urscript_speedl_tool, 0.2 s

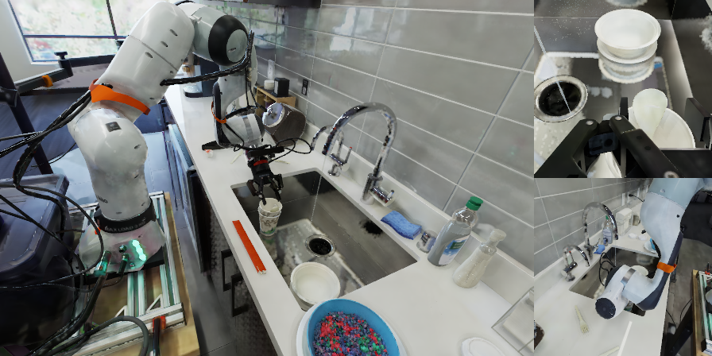R 50 605 762, 35 55 -76, -91 0 -42, 56. Camera 774, 3 55 83, 100 -5 0

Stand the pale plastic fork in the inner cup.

speedl(in_tool([0.047, 0.000, -0.117, 0.00, -0.01, 0.03]), a=5)
rq_move(95)
